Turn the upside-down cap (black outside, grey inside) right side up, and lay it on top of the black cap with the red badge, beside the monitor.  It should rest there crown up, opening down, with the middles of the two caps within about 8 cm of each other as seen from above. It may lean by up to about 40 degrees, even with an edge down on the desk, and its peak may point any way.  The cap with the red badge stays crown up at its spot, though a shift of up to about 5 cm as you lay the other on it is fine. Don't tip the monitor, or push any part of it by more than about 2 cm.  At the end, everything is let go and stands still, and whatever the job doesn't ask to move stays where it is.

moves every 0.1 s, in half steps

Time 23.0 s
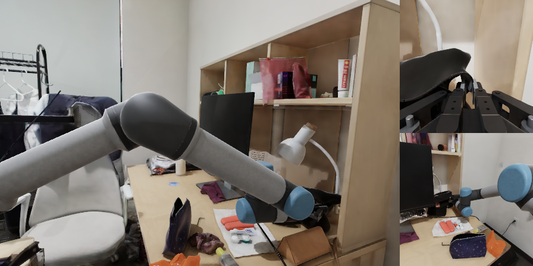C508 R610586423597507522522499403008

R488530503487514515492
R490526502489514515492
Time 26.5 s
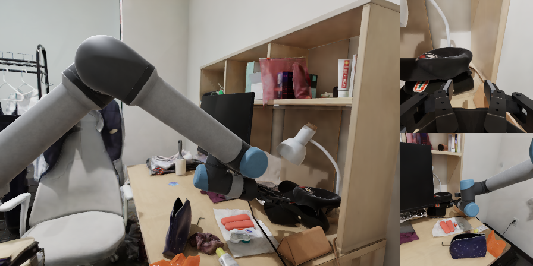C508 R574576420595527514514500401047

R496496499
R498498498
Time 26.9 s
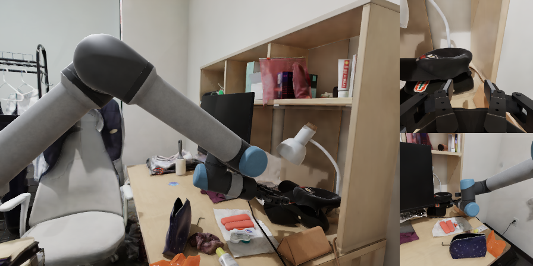C508 R573576420595528514514500401047

hold
hold
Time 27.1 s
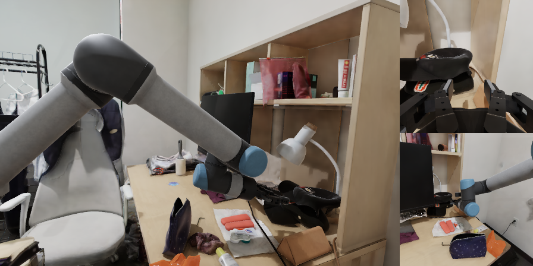C508 R573576420595528514515500401047

hold
hold
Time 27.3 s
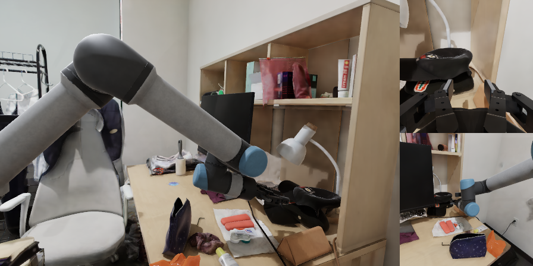C508 R573576420595528514515500401047

hold
hold
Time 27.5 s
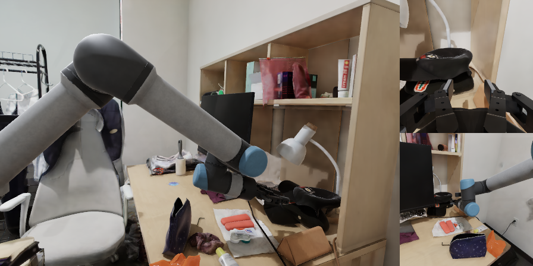C508 R573576420595528514515500401047

hold
hold
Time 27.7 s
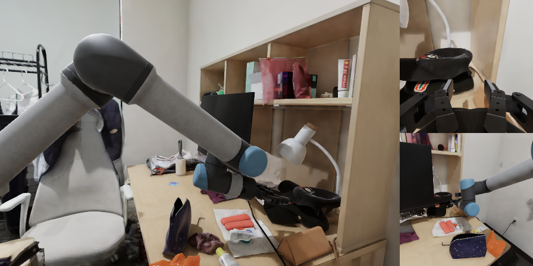C508 R573576420595528514515500401047

hold
hold
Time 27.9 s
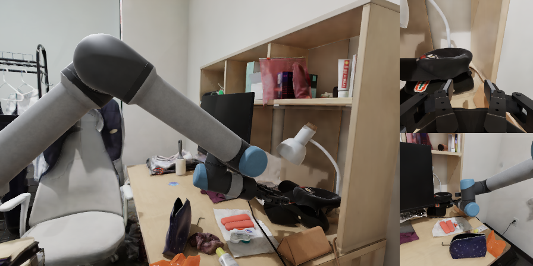C508 R573576420595528514515500401047

done
